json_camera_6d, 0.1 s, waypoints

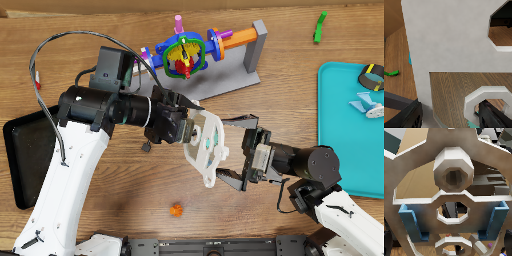R 43 34 612, -97 -20 -13, 21 -97 -13, 93. L 6 -16 638, 88 12 46, -22 96 16, 47. Camera 908, -2 -33 -94
{"right": {"position": [0.043, 0.034, 0.612], "rotation": [0.096, 0.153, -0.984, 0.212, -0.969, -0.130], "gripper": 0.093}, "left": {"position": [0.006, -0.016, 0.638], "rotation": [0.427, 0.241, -0.872, -0.218, 0.963, 0.160], "gripper": 0.047}}

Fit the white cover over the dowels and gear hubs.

{"right": {"position": [0.042, 0.031, 0.603], "rotation": [0.096, 0.194, -0.976, 0.213, -0.962, -0.171], "gripper": 0.094}, "left": {"position": [0.006, -0.016, 0.637], "rotation": [0.422, 0.237, -0.875, -0.215, 0.964, 0.158], "gripper": 0.035}}
